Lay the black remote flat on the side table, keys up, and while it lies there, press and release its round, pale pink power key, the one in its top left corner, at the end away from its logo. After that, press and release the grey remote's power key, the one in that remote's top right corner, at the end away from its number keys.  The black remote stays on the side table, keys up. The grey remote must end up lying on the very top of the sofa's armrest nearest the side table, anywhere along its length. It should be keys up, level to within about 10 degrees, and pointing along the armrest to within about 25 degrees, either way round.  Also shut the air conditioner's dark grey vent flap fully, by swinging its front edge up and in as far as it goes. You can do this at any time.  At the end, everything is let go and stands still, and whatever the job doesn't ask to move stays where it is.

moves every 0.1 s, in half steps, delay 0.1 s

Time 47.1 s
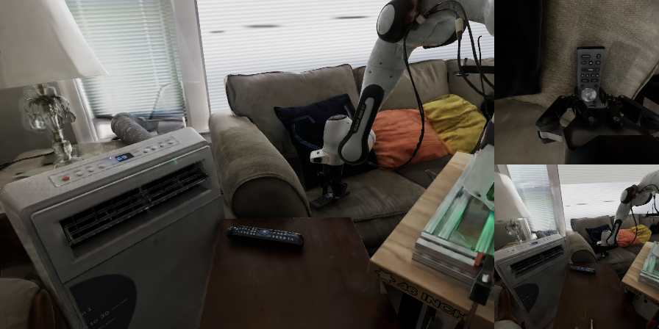C526 R578663491501600500553499415052e613501450

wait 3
R500470500
R500442500
R498402499499512502490
R501368496499524502490
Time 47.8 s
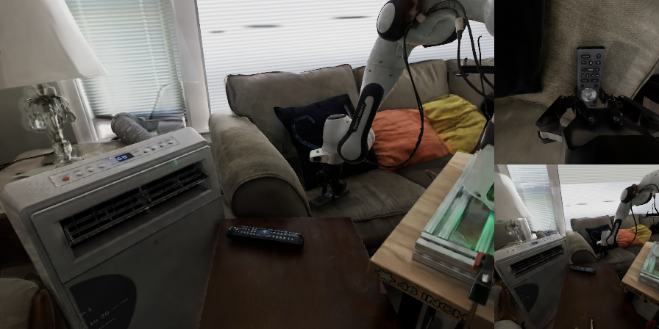C526 R577660492500600500553500415052e613496450

R502344491498538499490
R504332485498548499490
R504326480497554497490
R505326475497558497490
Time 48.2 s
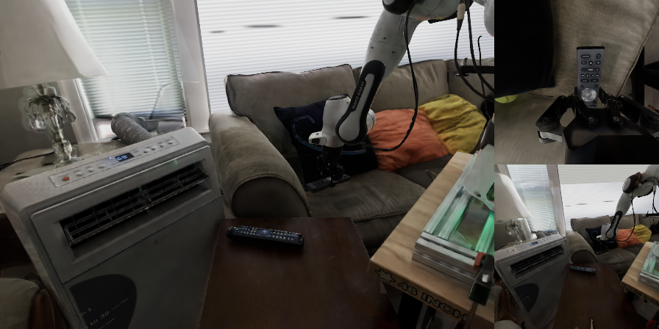C526 R576643494499600500539500408052e614482449

R505328475498558499490
R506328477500560497490
R505332478500560497490
R504334480500560497490
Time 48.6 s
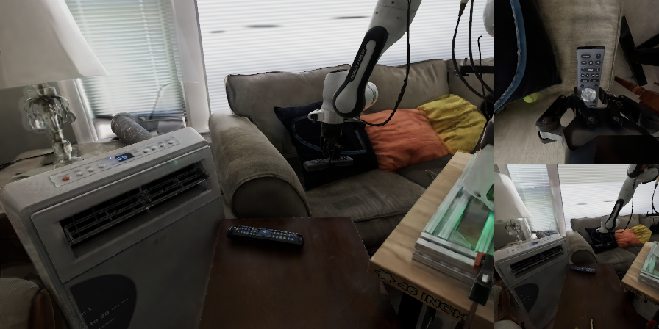C526 R574618493499600499509499400052e615460442

R496344483501560498490
R489352485503560497490
R477366487503560497490
R466376488503560497490
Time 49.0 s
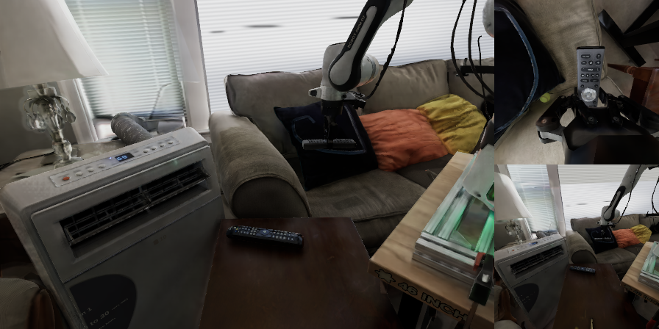C526 R571598492499600498482498402052e615445433

R451392490504560498490
R440402494504560498490
R429418495504558498490
R420428496504558498490
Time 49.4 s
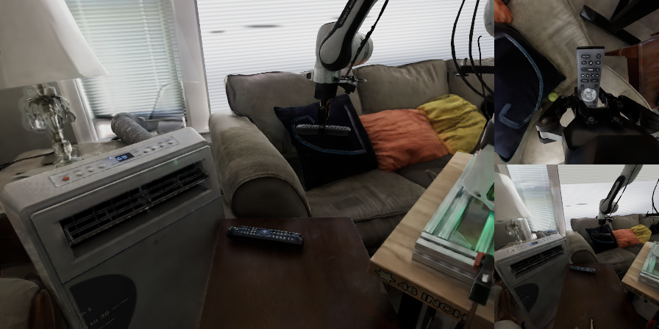C526 R563585489499600497457497410052e612437425

R438446503505546497490
R433458509505544497490
R428464515505546497490
R432470519505542497490
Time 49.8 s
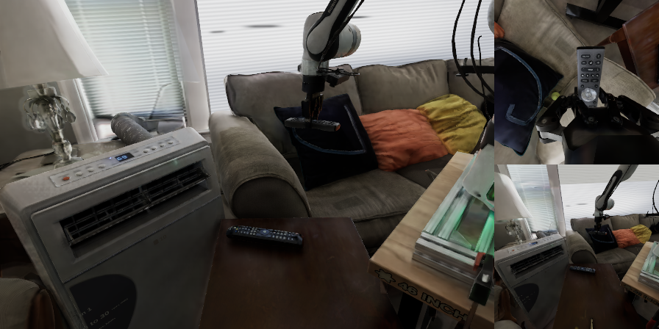C526 R553580486499600497441497419052e608435421

R422476519506542499490
R414484520506542499490
R412490521506542499490
R404496522504544498490
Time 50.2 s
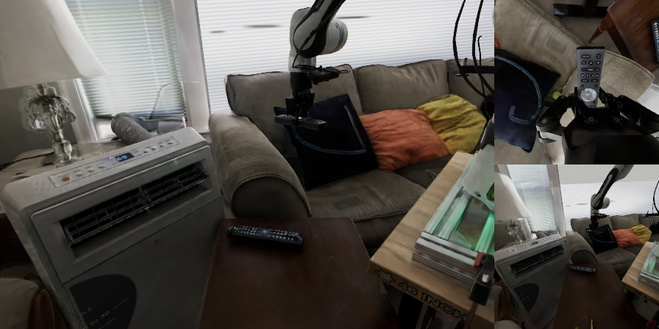C526 R540576485499600497427498432052e602436420

R401502522504544498490
R400504524504544498490
R397506524504546498490
R396506525504546498490
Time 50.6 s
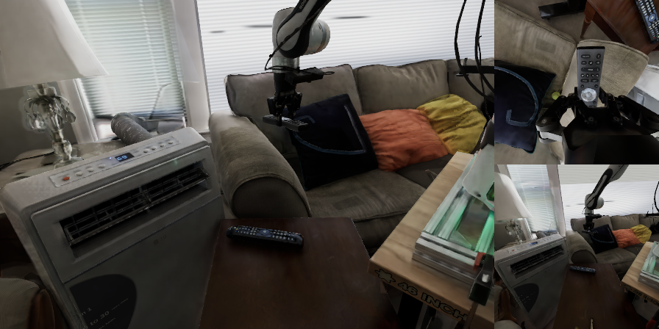C526 R528576483499600497417498444052e596439420

R399506525504544498490
R399516525506544499490
R403526526506544499490
R413532527504540498490
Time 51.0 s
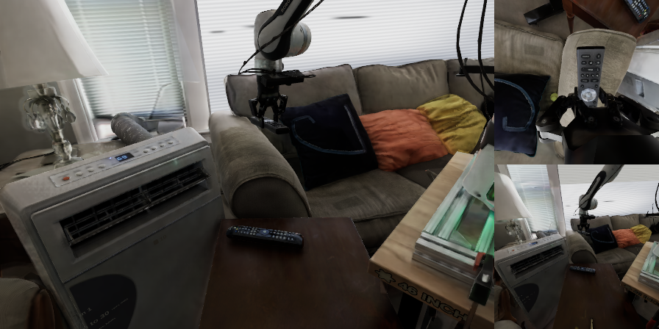C526 R512578482499600497407498462052e587445421

R431542526504530498490
R447546529505520497490
R462544531507514498490
R469538531507512498490
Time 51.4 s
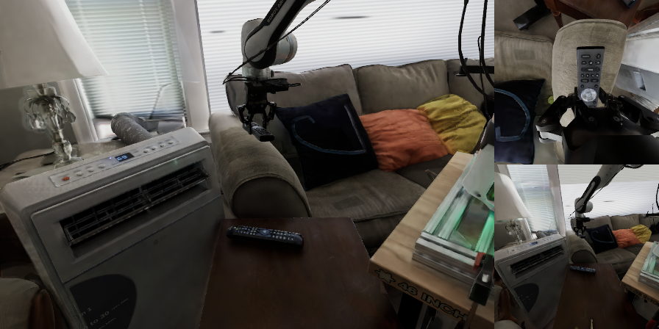C526 R504584482499600497405498470052e582451422

R473530530507510498490
R476522529508510499490
R477518528508510499490
R478516526508510499490
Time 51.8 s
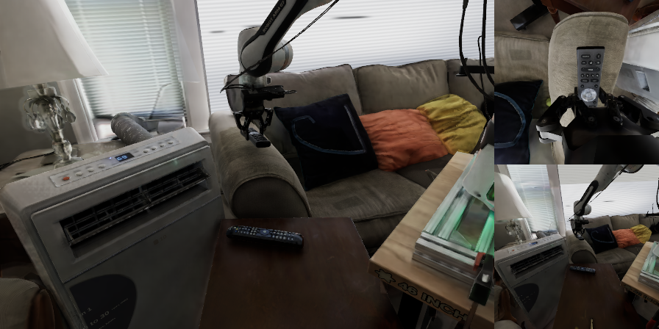C526 R502588482499600496404498471052e579455423

R478516526508508499490
R478516526508508499490
R483512527508508499490
R485508527508508499490
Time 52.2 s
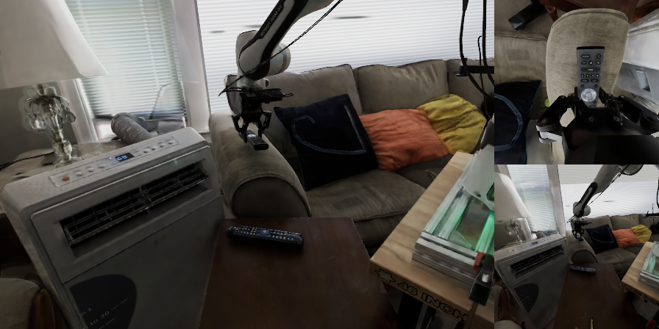C526 R500590482499600496404498471052e578457424

R488504527508508499490
R490502528508508499490
R491500526508508499490
R492502522507508498490
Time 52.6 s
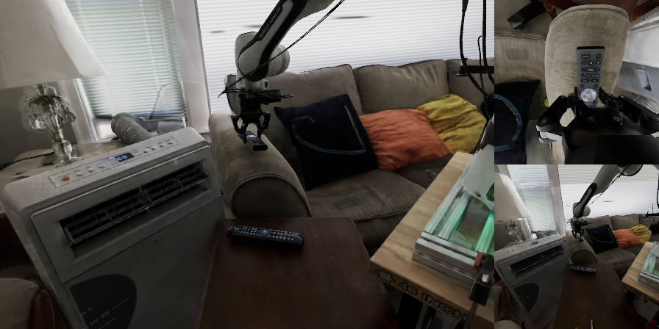C526 R500591483499600497404498472052e577458424

R493502515506504499490
R496504507
R499502504
R502502504
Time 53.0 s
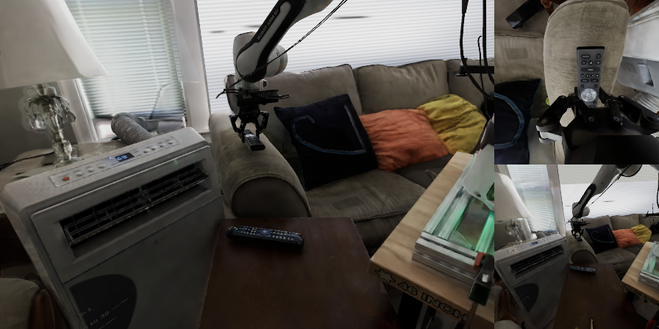C526 R499591485500600499403499475052e576459423

R502500504
hold
hold
hold
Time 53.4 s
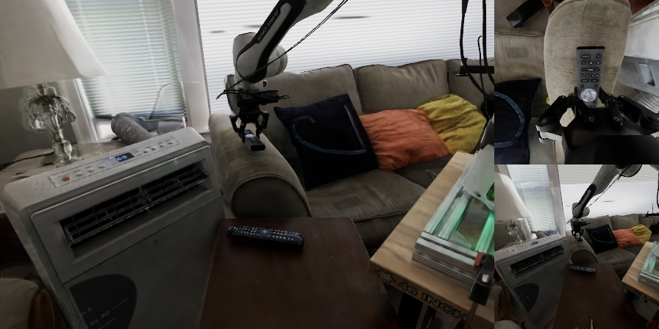C526 R499591485500600500403500474052e576459423

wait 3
R503506497
R501512496
R501514496
R501518496
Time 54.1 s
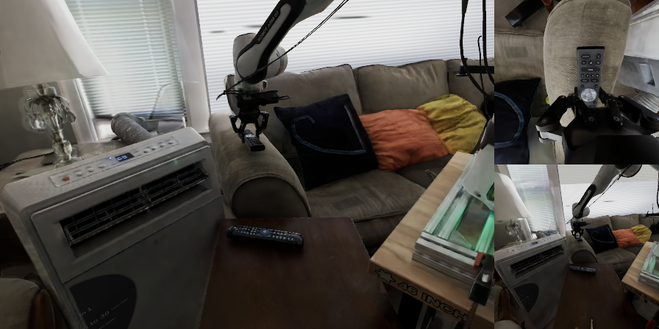C526 R499592485500600500403500474052e576460423

R500518497498502499490
R500512497
R497510500
R496508502
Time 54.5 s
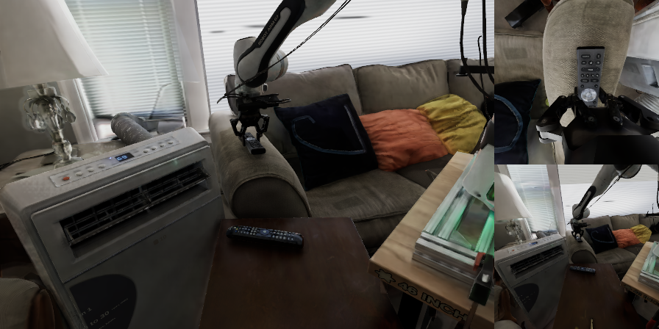C526 R499594484500600499403500475052e575461424

R496508502
R496510502
R496512502
R496512505
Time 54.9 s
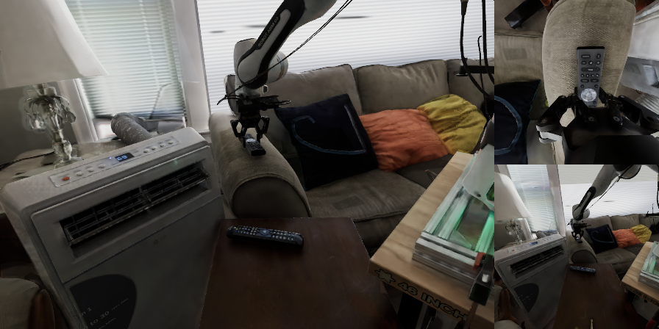C526 R499595484500600499403500475052e575462424

R496514505
R497516503
R497518503
R497522503
R500500500
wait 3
R500500500500500500514
R500500500500500500511
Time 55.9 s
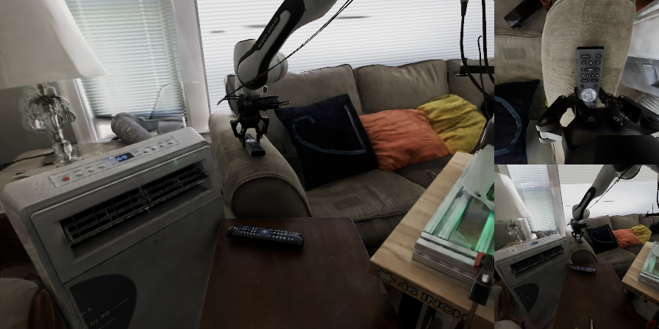C526 R499596485500600499403500475052e575462424

R500500500500500500511
R500500500500500500506
hold
hold
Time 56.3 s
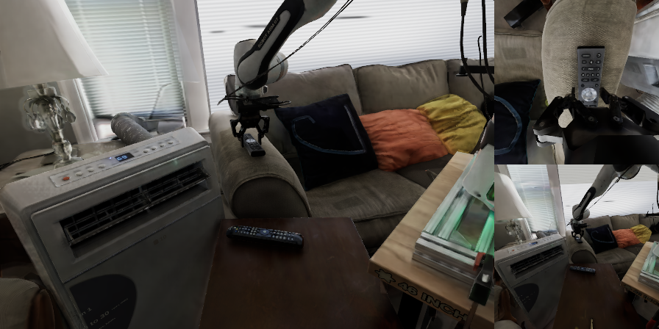C526 R499596485500600500403500475062e575461424

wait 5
R500478497
R500456497
R502438481497500500500
R508426462494500498500
R517438436491500495479
R522450417488500493479
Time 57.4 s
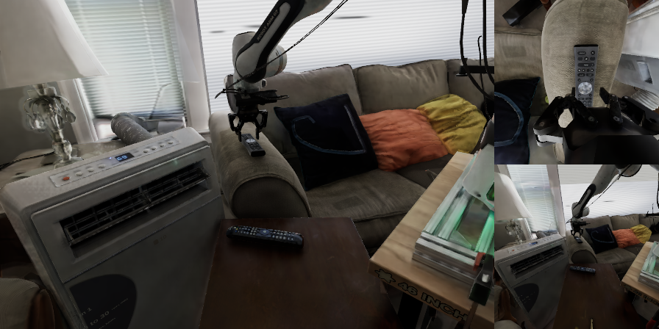C526 R497588484499600500403499475060e576458422

R528468406487500494460
R530480408487500494468
R528488425489502494477
R527492436491502495468
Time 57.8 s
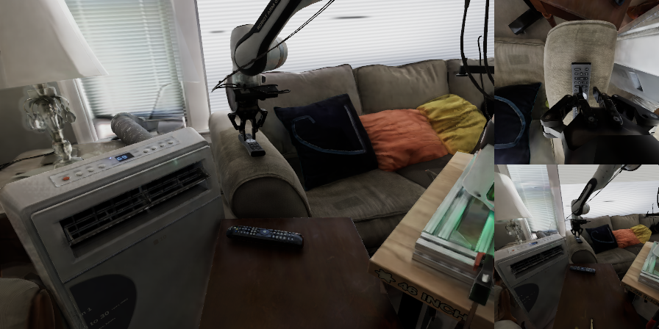C526 R498586475500600497403499475027e577453419

R523492444493502496477
R521494447494502498482
R517492452494502498487
R513494459
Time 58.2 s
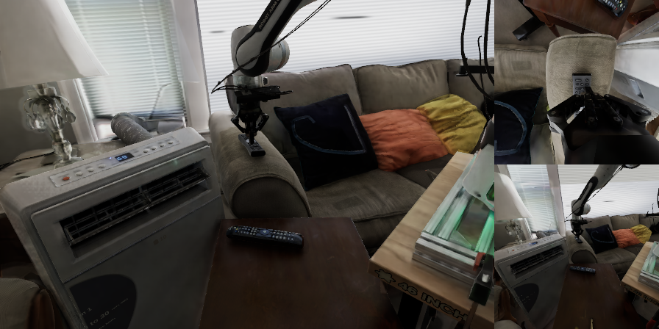C526 R500587469502600494403501475000e577451417

R509496464
R510500466
R508502468
R507502470
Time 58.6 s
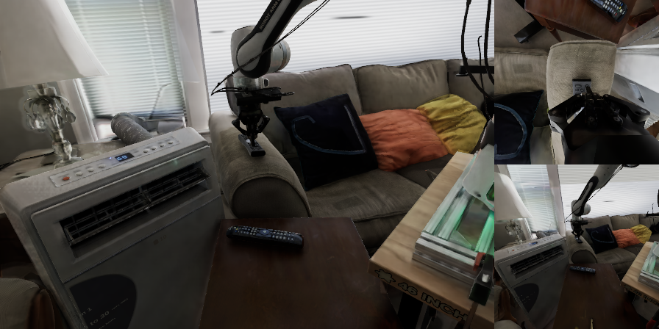C526 R501588466503600494403501475000e577450417

R506498474
R507494479
R506490484
R504490485
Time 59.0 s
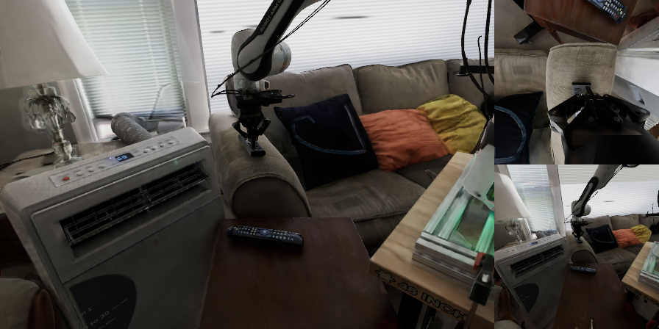C526 R501589465503600494403501475000e577450416

R504490485
R504490485
R504490485
R503492490
R504494495
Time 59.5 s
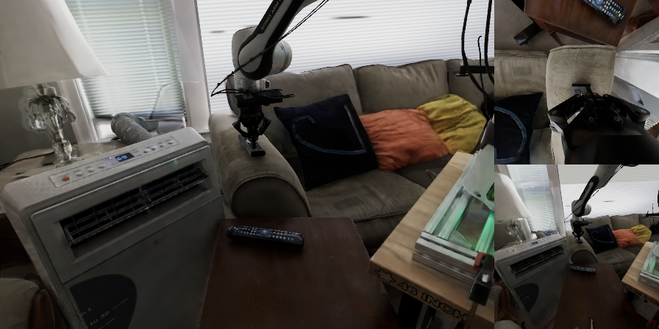C526 R501588463503600493403501475000e577449416

hold
hold
hold
R499504502
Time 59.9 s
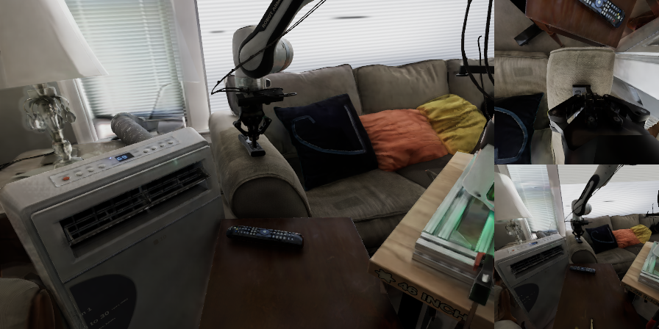C526 R502587463503600493403501476000e578448415

hold
R497502500
R497502500
R499502502
R499504502
R499504502
R499504502
R499504502
R499504502
R499502502
R499502502
R497502503
R497508503
R497512503
R499516504
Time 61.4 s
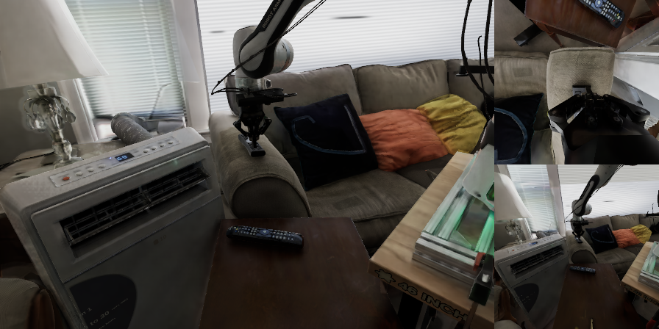C526 R502588462502600493403500476000e578448416

R499518504
R498512506
R498506506
R496502507
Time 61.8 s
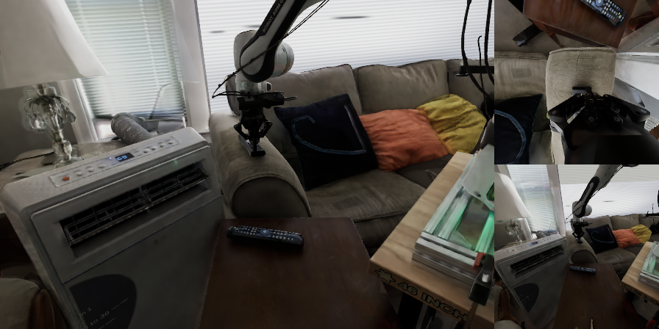C526 R502590462502600492403500476000e577449416

R496500507
R498500509
R496500507
R498500509
R501500506
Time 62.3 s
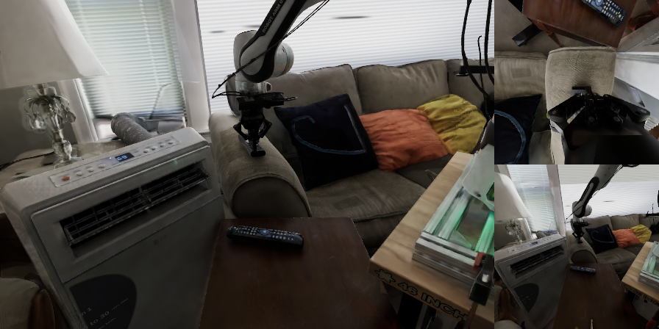C526 R502590462502600493403500476000e577450416

R502500504
hold
hold
hold
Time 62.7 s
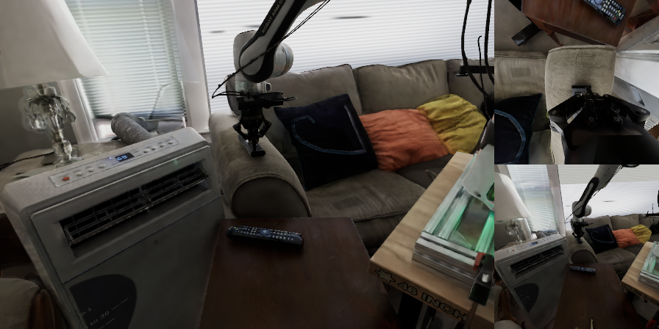C526 R501590463502600493403500476000e577450417

hold
R504502498
R504504498
R504504498
R503506497
R503506497
R501506498
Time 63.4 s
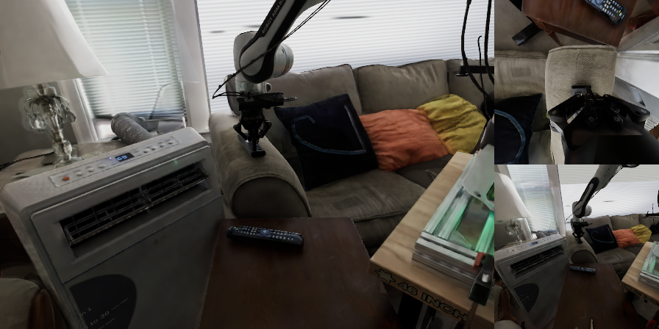C526 R502590463502600493403500476000e577450417

R501506498
R501506498
R501506498
R501506498
R501508498
R501508498
R501508498
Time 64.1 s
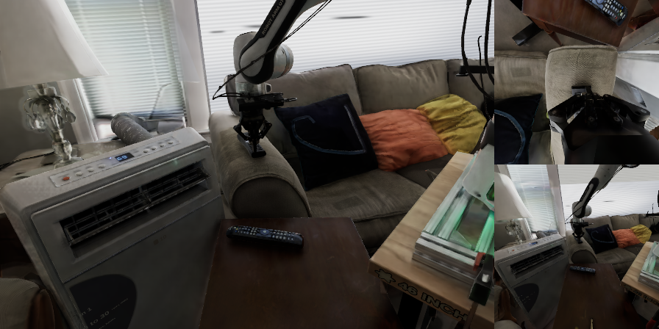C526 R502591463502600493403500476000e577450417

R501508498
R501510498
R501510498
R500500500
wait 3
R500480500
R500460500
R496440476503496505500
R495418452507492511500
R497412425509488515500
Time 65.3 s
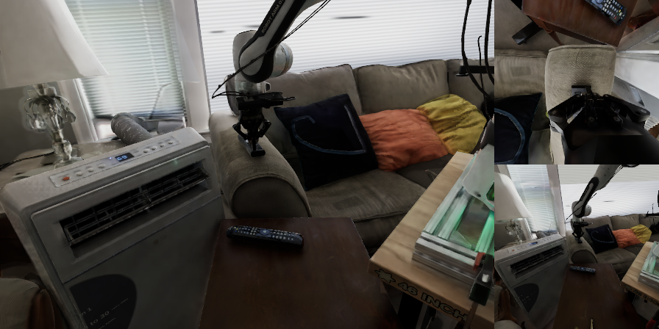C526 R500588462501600494403499474000e577448415

R501414405510488519500
R507420394512486520500
R515436416510490516500
R515442416510490516500
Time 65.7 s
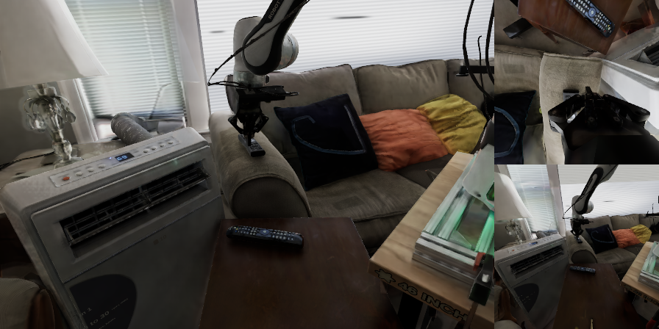C526 R497580450493600499406493467000e580440408

R509444417512490517500
R503444409513488521500
R506452424512492517500
R501458420512492517500
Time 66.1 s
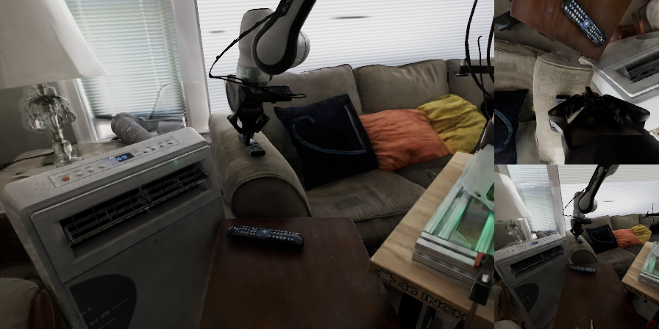C526 R496576440485599502409487461000e583435403

R494464420513492519500
R485468412513490521500
R491472430512494517500
R486480432512496517500
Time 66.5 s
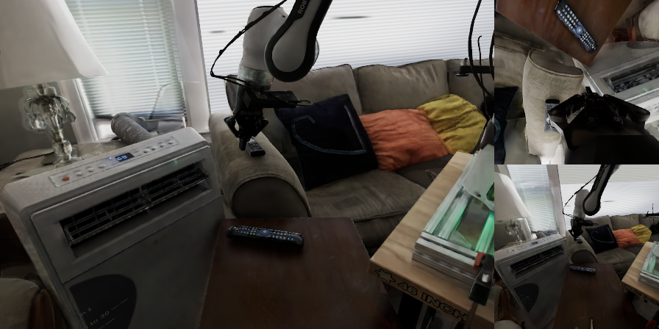C526 R492575427475597506414481452000e582432396

R480486434510494519500
R470494426512494520500
R477494437509496518500
R471502435509496518500
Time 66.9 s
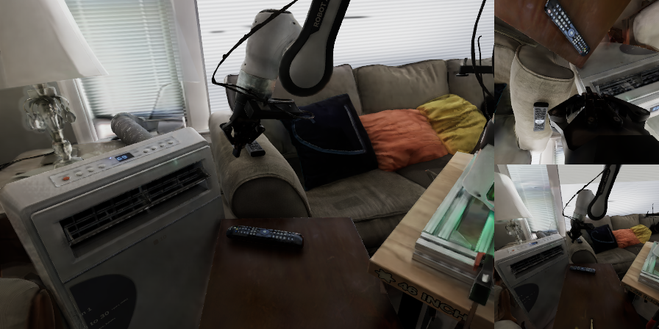C526 R488575417467594511419478446000e578432389

R464508434507494519500
R458514429508492522500
R466512444504494517500
R463518444506496518500
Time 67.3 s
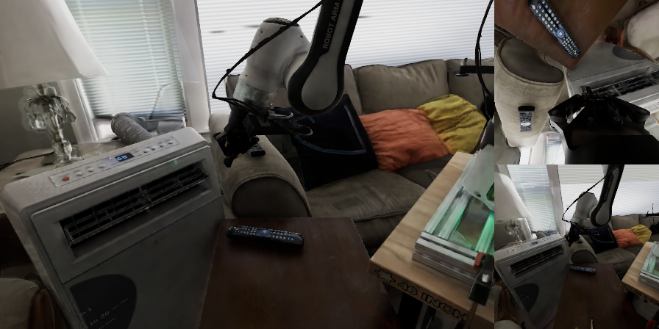C526 R482578407459590513425475439000e571436380

R457518446506496521500
R446520437509494523500
R454516449506496518500
R447528461506498515500
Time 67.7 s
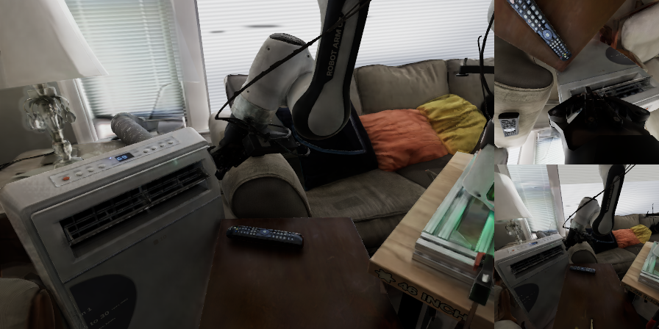C526 R477581399452587514430472434000e565441372

R435534475504498514500
R429538483504500514500
R438532487504500511500
R443534494502502510500
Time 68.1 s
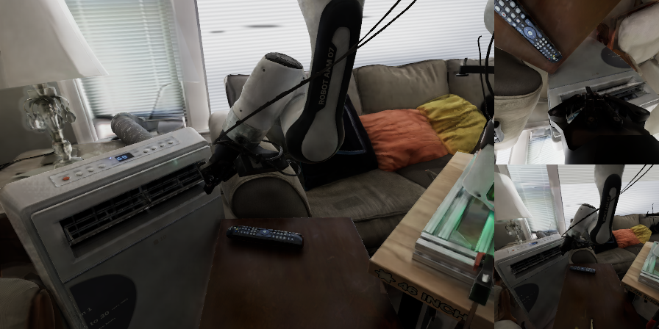C526 R469588393448584515433471431000e558450365

R448528501499502507500
R452524507499504507500
R458520507498504506500
R464516506496506505500
